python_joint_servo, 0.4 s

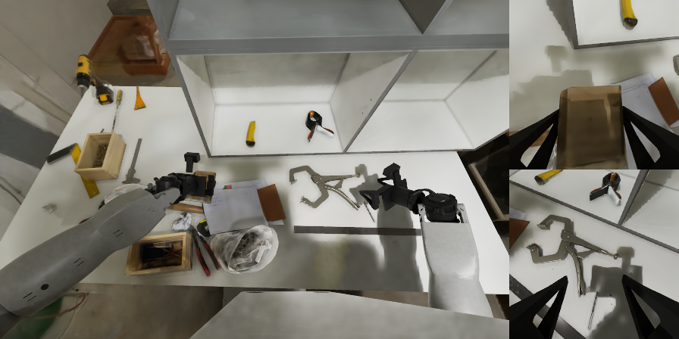R joints 21 -17 -18 111 13 -37 53, 448 -356 114, 61 35 -71, 50 -87 0, 85. L joints 4 60 -39 -115 85 34 -36, 469 247 113, 50 -19 -85, -16 -98 12, 88. Torso joints -66. Base. Head 0 62. Camera 159 60 797, 47 0 -88, 0 -100 0
right.servo_j([0.364, -0.301, -0.311, 1.931, 0.231, -0.645, 0.925])
right.gripper.move(0.085)
left.servo_j([0.076, 1.049, -0.674, -2.015, 1.492, 0.587, -0.634])
left.gripper.move(0.088)
torso.move(-0.066)
base.move(0.000, 0.000, 0.000)
head.move(0.000, 1.084)

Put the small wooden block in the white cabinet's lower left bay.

right.gripper.move(0.086)
left.servo_j([0.139, 0.924, -0.737, -2.006, 1.457, 0.645, -0.703])
left.gripper.move(0.047)
